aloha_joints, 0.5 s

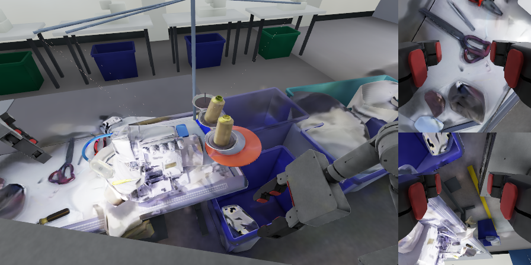R joints 138 -88 60 99 52 -120 -35, 431 -180 86, -3 37 -93, -100 -4 1, 106. L joints -136 -41 94 -70 -50 110 40, 536 722 164, 18 -10 -98, -54 -84 -1, 106. Torso joints 570. Base. Head 8 45. Camera 134 7 766, 70 9 -71, 14 -99 1
[-2.373, -0.713, 1.638, -1.230, -0.868, 1.923, 0.701, 1.00, 2.401, -1.543, 1.051, 1.732, 0.915, -2.099, -0.607, 1.00, 0.570, 0.000, 0.000, 0.000, 0.141, 0.784]

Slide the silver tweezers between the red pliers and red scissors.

done
